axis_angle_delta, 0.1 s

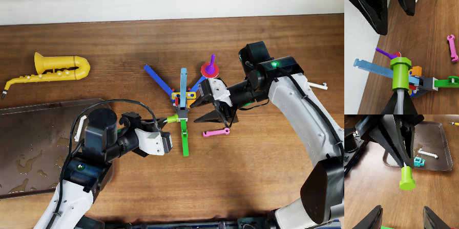R 282 -37 235, -15 88 -44, 98 18 1, 38. L 270 53 213, 52 -75 -41, -74 -15 -66, 6. Camera 27 35 890, 36 -1 -93, -4 -100 0

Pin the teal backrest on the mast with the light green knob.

right position: -0.2 0.5 -0.2; rotation: 0.50 0.64 0.59 1.5
left position: -0.6 -0.7 0.3; rotation: -0.60 0.40 -0.70 2.3; gripper: 0.0
